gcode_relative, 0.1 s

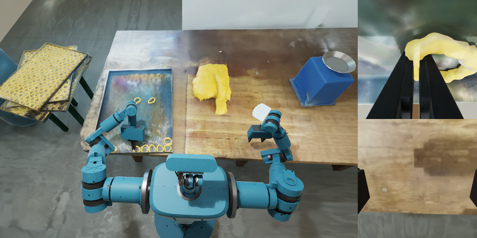R 378 -422 86, 0 -1 -100, 3 -100 1, 72. L 322 350 21, -55 4 -83, -7 -100 0, 3. Camera -148 23 1215, 50 3 -86, 4 -100 -1

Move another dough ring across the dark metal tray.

T2 G91 G1 X2.4 Y-0.2 Z7.6 A0.0 B0.0 C0.0 S1.0
